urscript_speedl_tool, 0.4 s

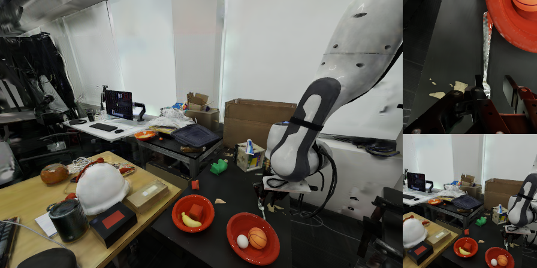R 279 476 447, 1 100 -1, -99 1 16, 31. Camera 563, 0 36 93, 100 -1 0

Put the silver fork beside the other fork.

speedl(in_tool([0.000, -0.001, 0.062, -0.01, 0.00, 0.00]), a=5)
rq_move(164)
